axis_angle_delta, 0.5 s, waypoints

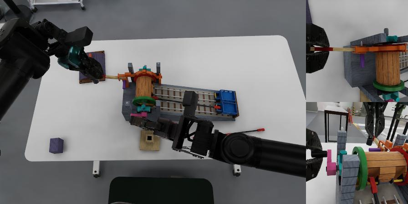R 361 91 176, 34 81 -47, 0 -50 -86, 13. L 542 223 178, -3 -46 -89, -100 6 0, 8. Camera 146 -4 860, 39 4 -92, 2 -100 -4

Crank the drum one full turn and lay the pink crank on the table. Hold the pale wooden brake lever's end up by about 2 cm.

right position: 0.0 -0.2 0.4; rotation: -0.29 -0.04 -0.96 0.1; gripper: 0.0
left position: 0.1 -0.1 0.7; rotation: 0.99 -0.13 0.00 3.8; gripper: 0.0
